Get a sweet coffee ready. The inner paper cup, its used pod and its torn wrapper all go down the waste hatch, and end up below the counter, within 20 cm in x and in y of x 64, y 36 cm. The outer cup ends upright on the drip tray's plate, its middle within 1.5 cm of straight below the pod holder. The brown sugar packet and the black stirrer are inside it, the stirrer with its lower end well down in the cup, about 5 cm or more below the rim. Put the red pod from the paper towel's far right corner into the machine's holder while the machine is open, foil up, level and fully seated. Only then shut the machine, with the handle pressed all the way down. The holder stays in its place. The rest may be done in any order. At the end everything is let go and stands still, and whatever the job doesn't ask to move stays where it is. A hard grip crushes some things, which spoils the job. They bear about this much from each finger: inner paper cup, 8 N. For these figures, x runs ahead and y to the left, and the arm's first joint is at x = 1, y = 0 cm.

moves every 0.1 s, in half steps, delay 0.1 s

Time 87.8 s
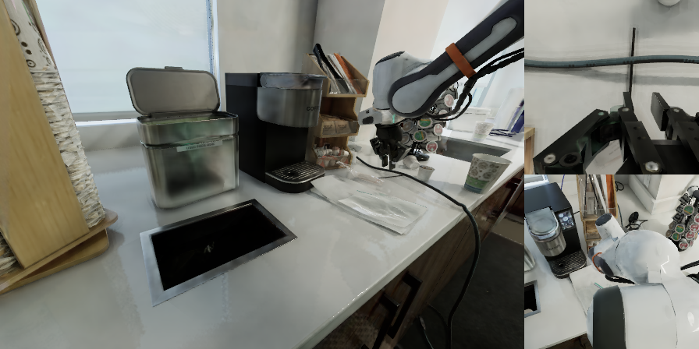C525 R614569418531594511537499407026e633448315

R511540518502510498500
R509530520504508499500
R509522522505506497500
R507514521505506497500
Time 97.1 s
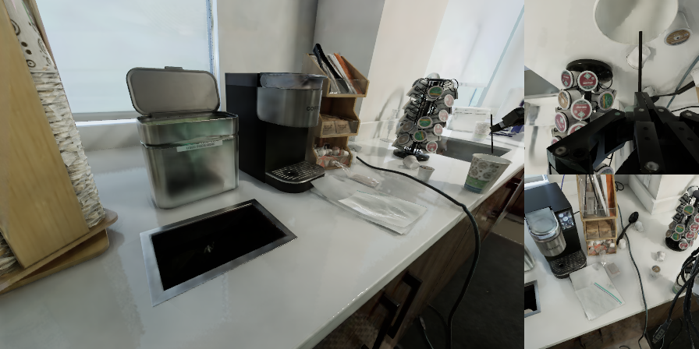C525 R678530409479569570404499471002e646430277

R494488513502494500498
R494488513502494500498
R494488513502494500498
R494488513502494500498
R494490513502494500498
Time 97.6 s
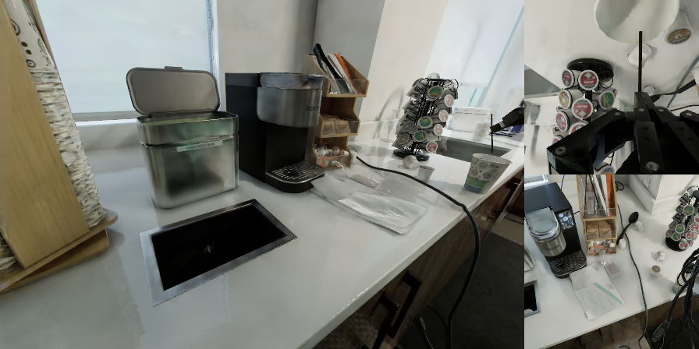C525 R679530410478568570404500471002e646430277

R495494509
R497500504
hold
hold
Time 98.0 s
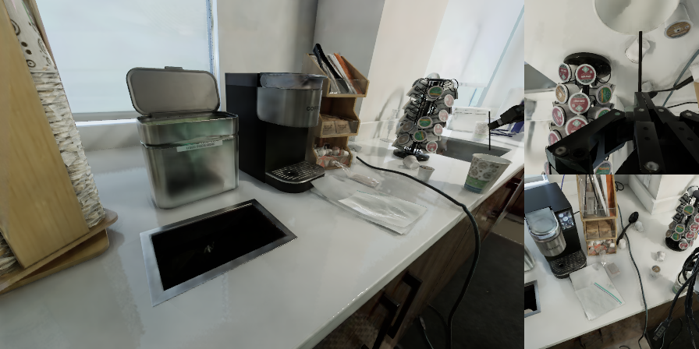C525 R678529411477567570405500469002e646430277

hold
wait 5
R501528496
R503558494
R503574492
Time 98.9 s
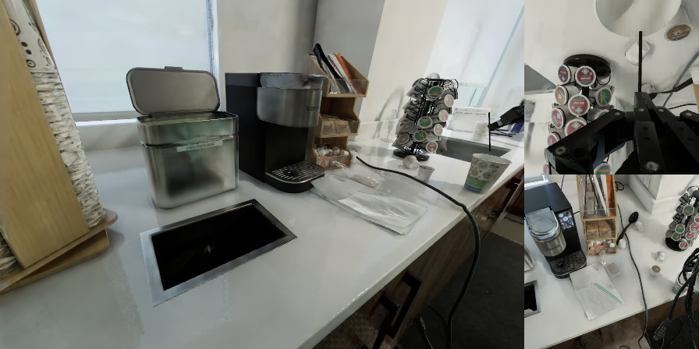C525 R678530411477568570405500469002e646430278

R502588488
R502584486
R500572486
R500556488
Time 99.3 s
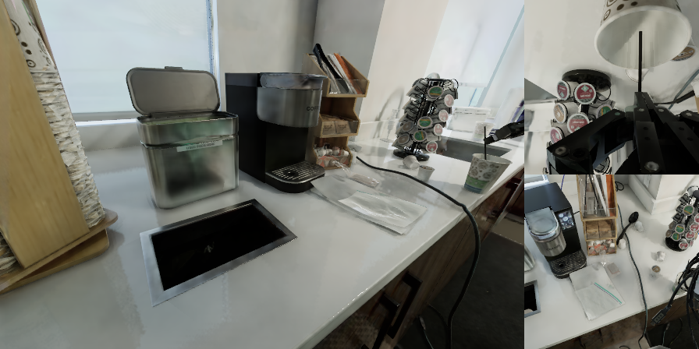C525 R679543410476568570405499468002e648432285

R498544488
R498534488
R498528486
R498526486
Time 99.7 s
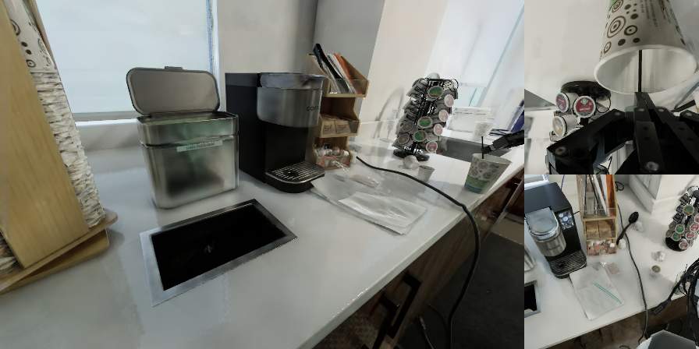C525 R679548409476568569405500468002e648433288

R498524486
R499524484
R497524483
R497522483
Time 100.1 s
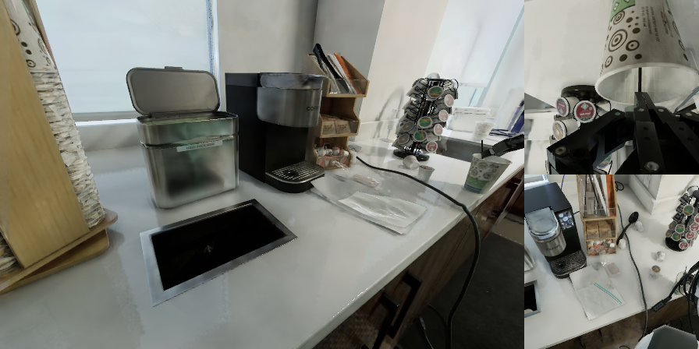C525 R680551408476568570405500468002e649433290

R496516485
R496510487
R496506489
R496506489
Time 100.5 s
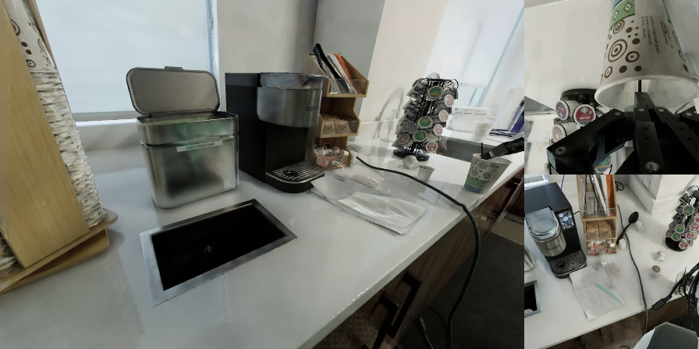C525 R680552408476568569405500468002e649434290

R496506489
R496504489
R495502491
R497498493
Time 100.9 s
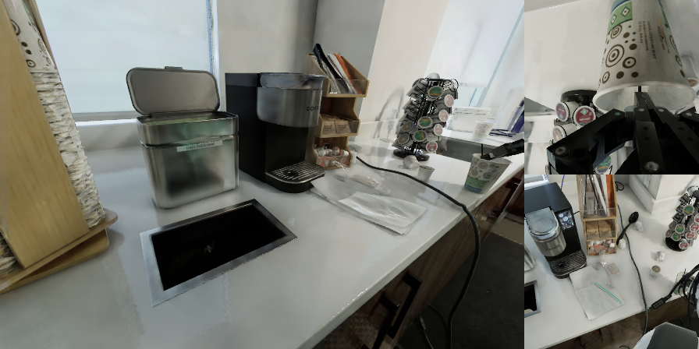C525 R680553407476568570405499469002e649434290

R498496498
R498494498
R498494498
R498494498500500498514
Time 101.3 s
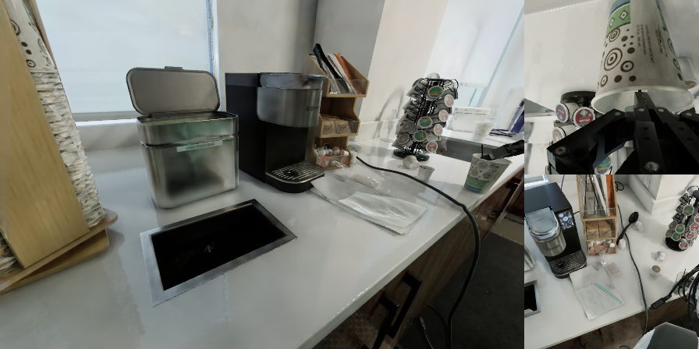C525 R680553407477568570405499469002e649433290

R498496498500500498511
R498496498500500500510
hold
R508476477
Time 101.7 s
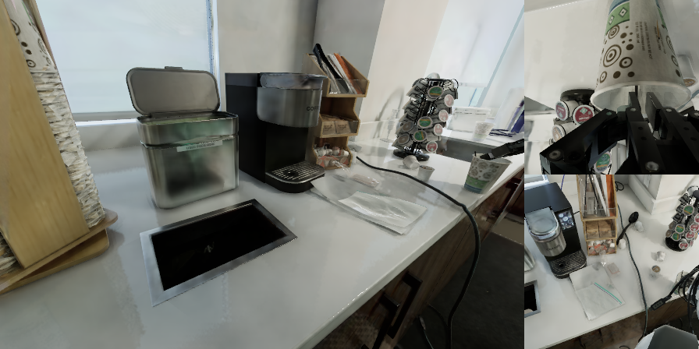C525 R679553406477567570405500469014e649433289

R515454456
R525458429
R528468411502502502500
R523482417
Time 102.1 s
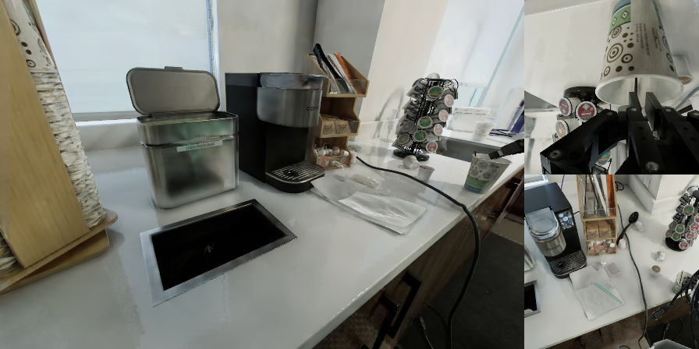C525 R682549401478567570405501469014e649431284

R518512426515498508500
R513532443527496510500
R512536461527496510500
R516542472529498511500
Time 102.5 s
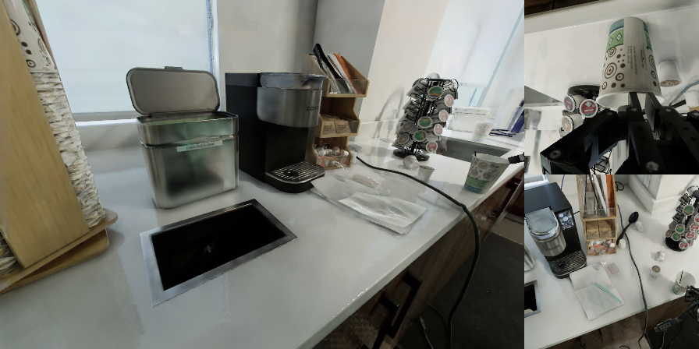C525 R684549391476561576405500470014e649430277

R516540488527498508500
R515540496527498508500
R514534500519498505500
R516534500515500504500
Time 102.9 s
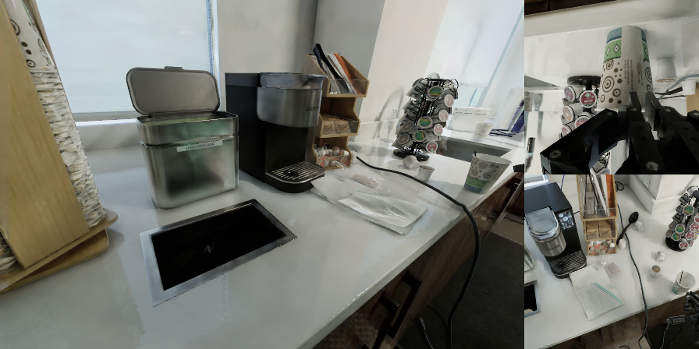C525 R685553387473548583405500469014e652431279

R516528502514500504500
R514526502515500506500
R514528500515498506500
R516530499515500506500
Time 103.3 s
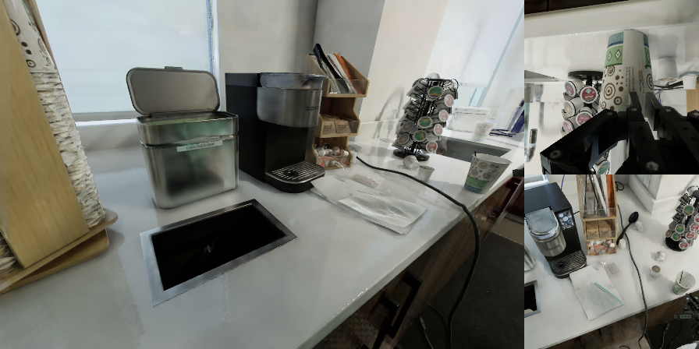C525 R685556387472541587405500469014e654432284

R516532499513500506500
R514526500510500504500
R512522502506500503500
R510514504
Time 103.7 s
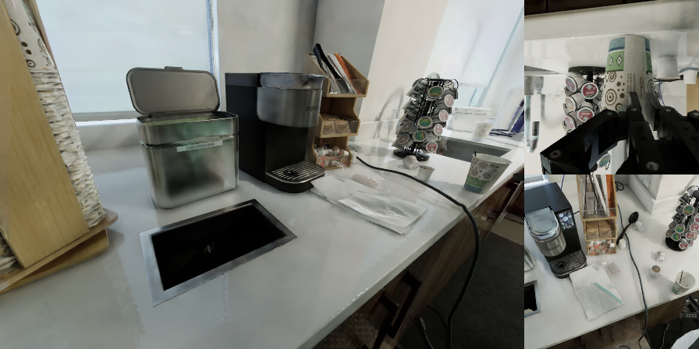C525 R686559386471535589405500469014e657434288

R510510504
R512508504
R512508504
R512508504
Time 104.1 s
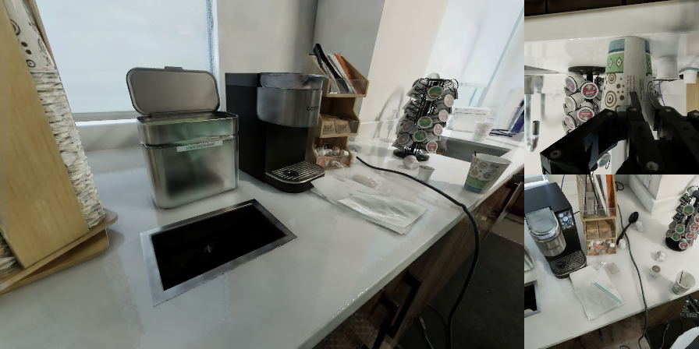C525 R686559386471534589405500469014e657434289

R509508505
R507506507
R503504507
R501502504
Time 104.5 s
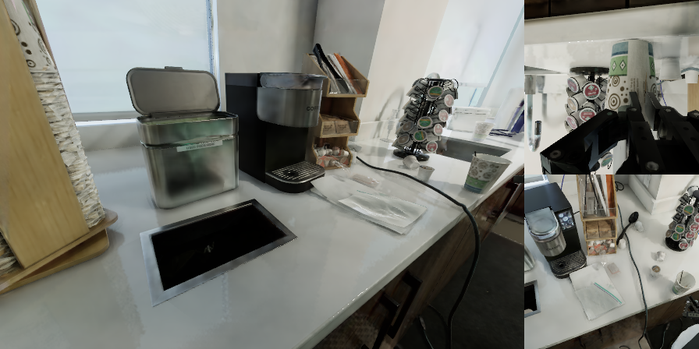C525 R688560386471534589405500469014e658435290

hold
hold
R496498499
R496498499
R496498499
R496498499
R496498499
R496498499
R496498499
R496498499
R496498499
R496498497
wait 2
R498498498500500500540
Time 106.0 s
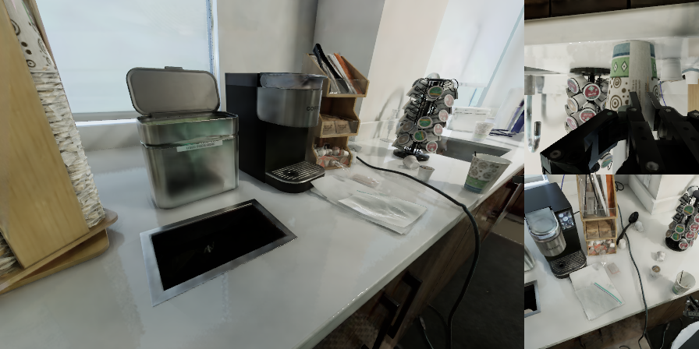C525 R688561387471534589405500469014e659435291

R498498500500500500540
R498498500500500500540
R498498500500500500540
R492500515500500500540
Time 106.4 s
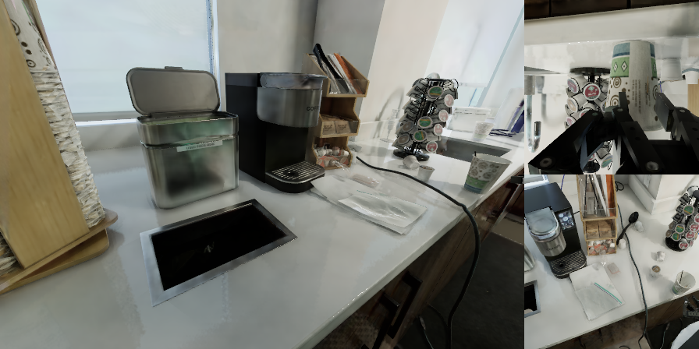C525 R688560387471534589405500469039e658435291

R487502528500500500540
R483504544500500500535
R485508554498500500526
R491512559498502498517
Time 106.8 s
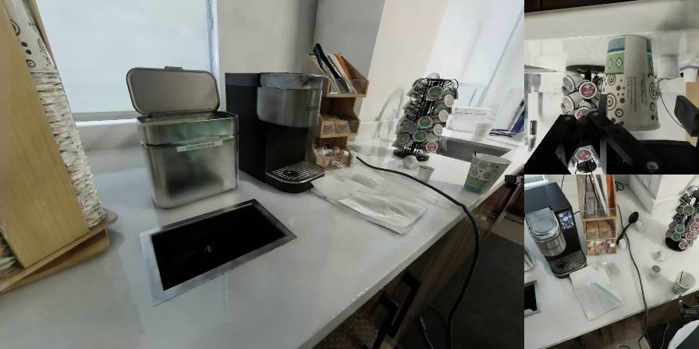C525 R684559390469532589405500468079e658436292

R495518560496502497508
R499522557494504499500
R502524553494504499500
R505524545494504499500
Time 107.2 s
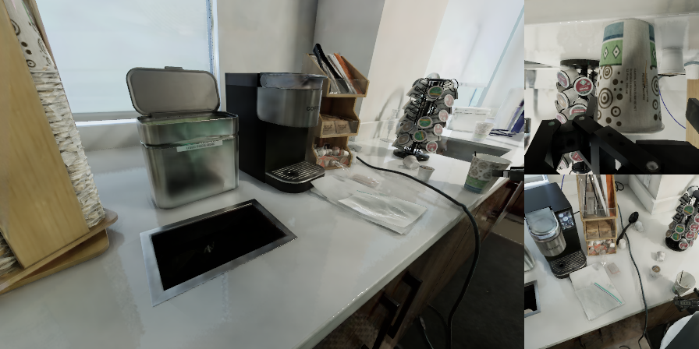C525 R681558397469532590405501467088e656436294

R509524536494504499500
R511524530494504501500
R511522530494504501500
R509522532494504501500
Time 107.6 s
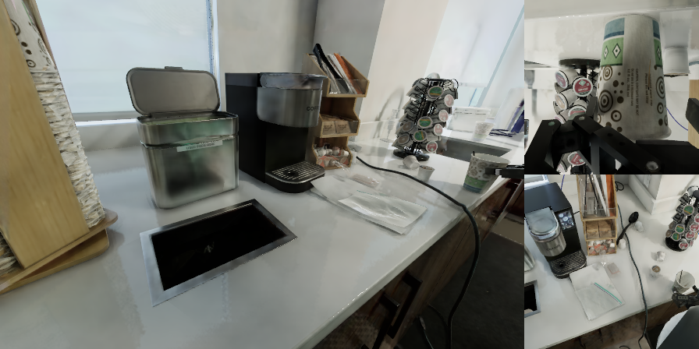C525 R680559400469532590405500467088e656437296

R507522533494504499500
R505522533494504499500
R508524528494504499500
R511524522494502499500e493514531
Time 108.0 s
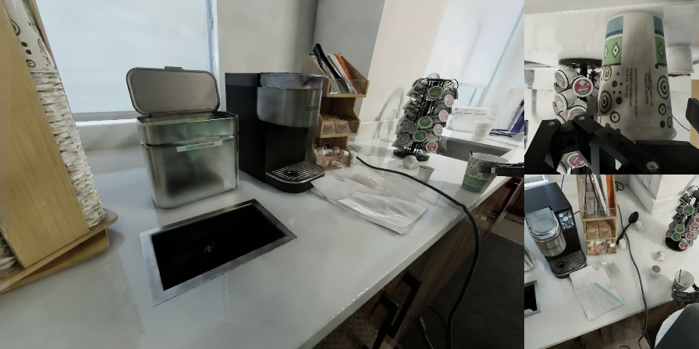C525 R680558402469532590405501467088e656437297

R514524516494504501500e495514530
R514522514496504501500
R514520514
R516518513
